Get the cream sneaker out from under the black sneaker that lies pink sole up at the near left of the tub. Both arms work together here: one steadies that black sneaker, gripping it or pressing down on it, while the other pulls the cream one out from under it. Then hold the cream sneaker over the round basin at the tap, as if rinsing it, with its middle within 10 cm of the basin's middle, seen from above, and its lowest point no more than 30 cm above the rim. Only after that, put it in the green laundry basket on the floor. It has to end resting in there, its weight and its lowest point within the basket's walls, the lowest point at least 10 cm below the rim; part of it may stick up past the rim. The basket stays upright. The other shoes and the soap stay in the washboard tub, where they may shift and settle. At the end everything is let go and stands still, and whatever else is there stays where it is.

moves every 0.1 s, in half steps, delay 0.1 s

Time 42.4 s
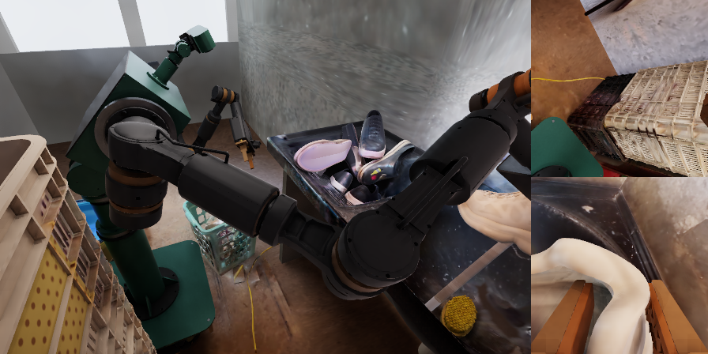C534 R636575324576559472498459409021e526554296 L486621447520557420480423439072e419637498

L504502500502518505500
L504500500501508503500e513486488
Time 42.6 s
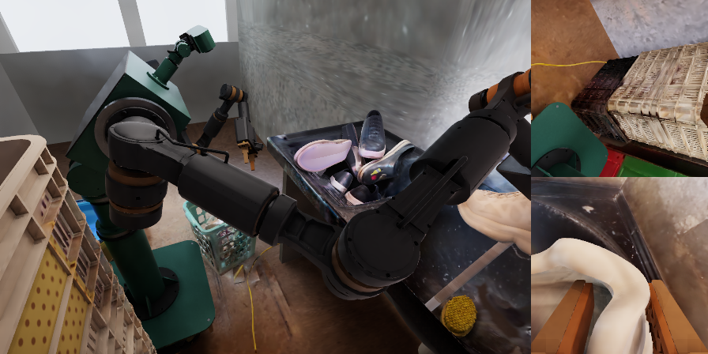C534 R636575324576559472498459409021e526554296 L486622447511560420477423440072e424634499

L504498500e502494486
hold
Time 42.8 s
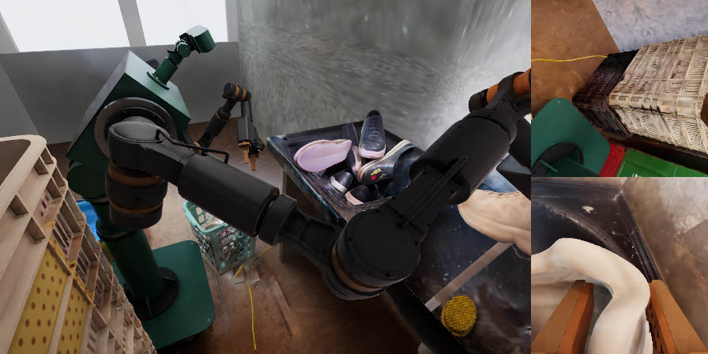C534 R636575324576559472498459409021e526554296 L486622447508560421477424440072e426633498

hold
hold
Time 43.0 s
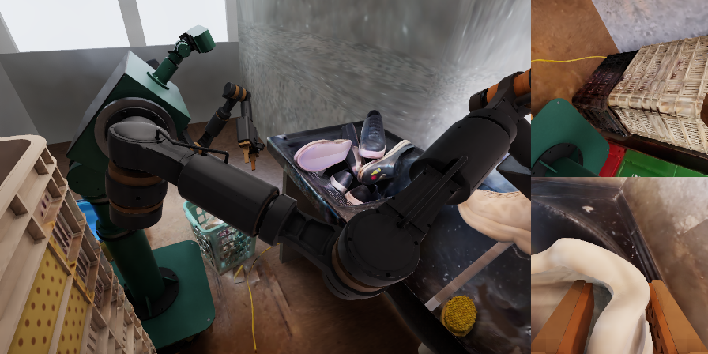C534 R636575324576559472498459409021e526553295 L487622447509560421477424440072e426633498

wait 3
R477500510500494504490
R455500521503488508490
R424500532506482513490
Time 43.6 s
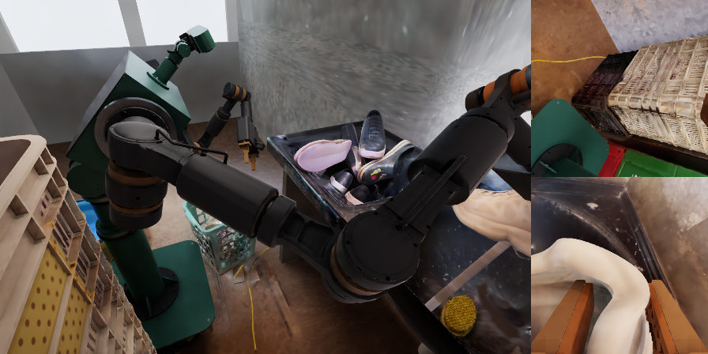C534 R632575326576560475502460408021e525553294 L487622447509560420476424440072e425633498

R397502542506478517490
R386504547504478521490
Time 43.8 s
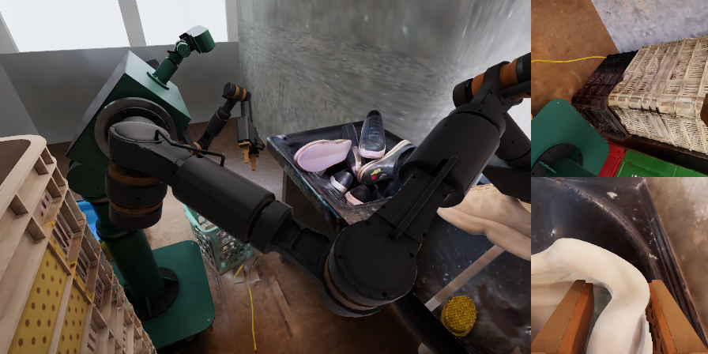C534 R623575330573565482511463408021e522552289 L487622447509560420476424440072e425633498

R384508546504480523490
R383512550502482522490
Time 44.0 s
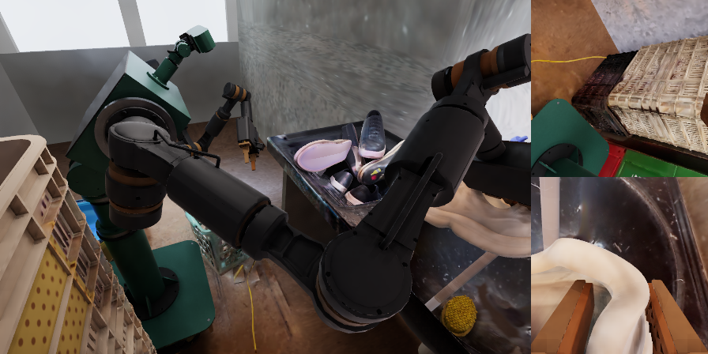C534 R610576336568572489521466408021e519551286 L487622447509560420476424440072e425633498

R383516550500484522490e495506491
R385522555500486522490e504512502
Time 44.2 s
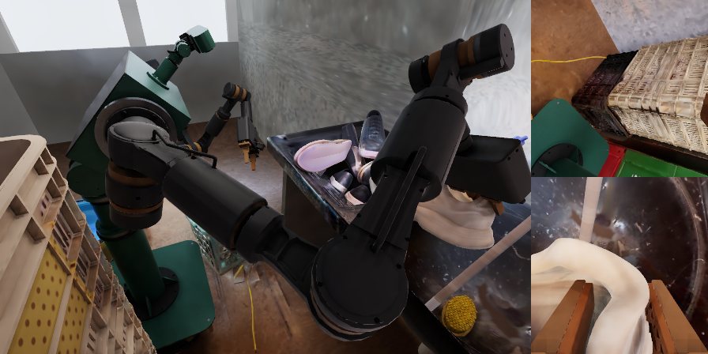C534 R597578341563578493530468410021e518550284 L487622447509560420477424440072e425633498

R388526558503488520490
R389530561503488520490
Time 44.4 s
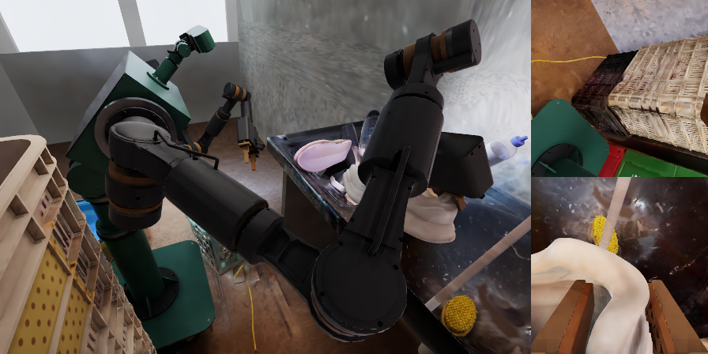C534 R585580346556583496536472411021e518551284 L487622447509560420477424440072e425633498

R390536563500488522490
R395540568499486519490
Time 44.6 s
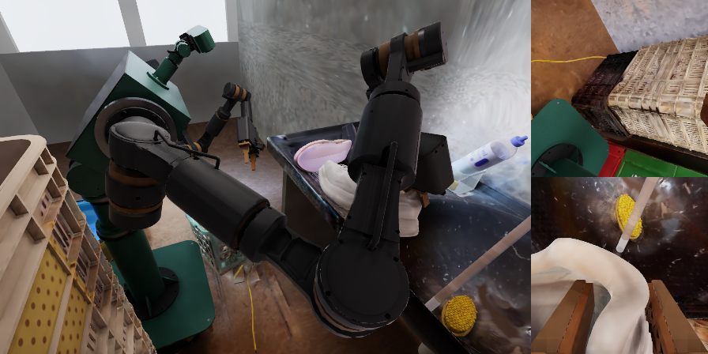C534 R573584353549587499541475412021e520552286 L487622447509560420476424440072e425633498

R398542571500486517490
R401548574500486517490e542540560
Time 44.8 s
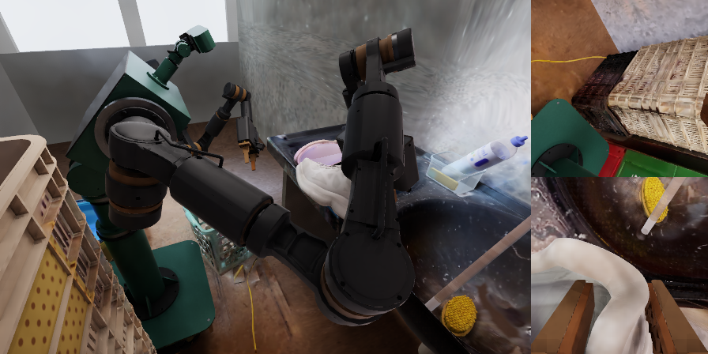C534 R562588360543590501547478414021e523553290 L487622447509560420476424440072e425633498

R406552578498486514490e545552574
R411556582499484513490
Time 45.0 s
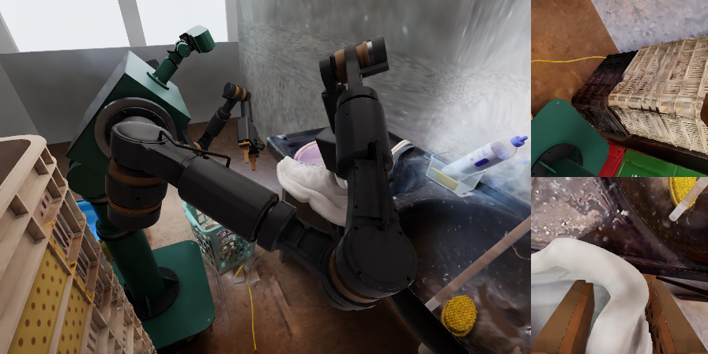C534 R551593368538593502552481416021e527557296 L487622447509560420477424440072e425633498

R414558584500482511490
R420562586498482510490e537572606
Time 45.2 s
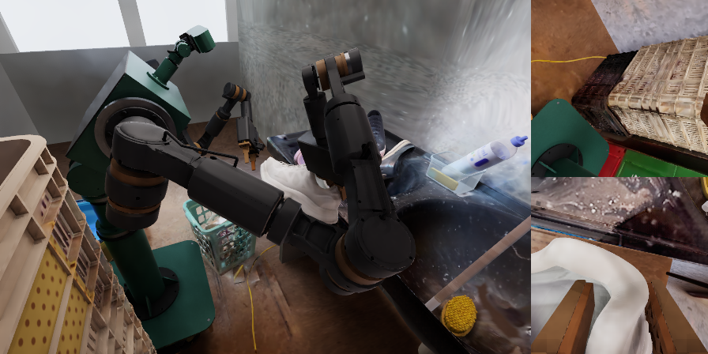C534 R542599376533594504557483419021e531562305 L487622447509560420477424440072e425633498

R423566590499482508490e531588620
R427570595501480507490
